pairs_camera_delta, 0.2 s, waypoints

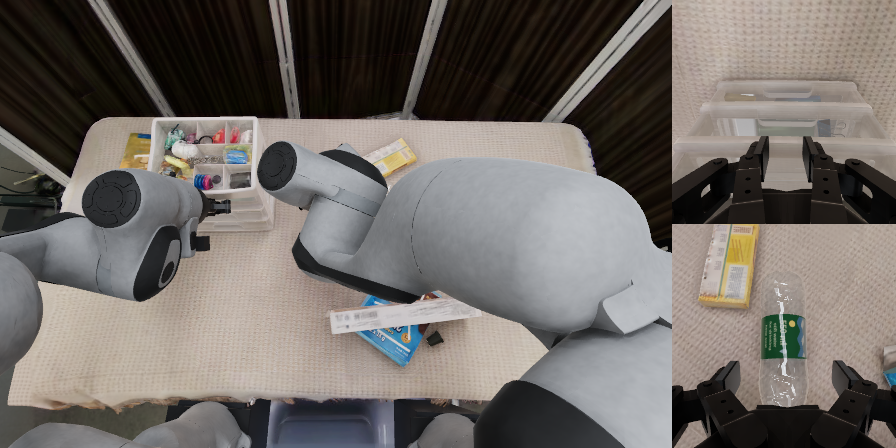R 35 -44 791, 35 11 93, 58 76 -31, 78. L -263 -32 757, 1 -1 100, -100 2 1, 30. Camera 841, 0 -37 -93

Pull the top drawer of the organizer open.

R: position x=-1 y=-1 z=+1 grip=-1 | L: position x=+0 y=+0 z=+0 grip=-1
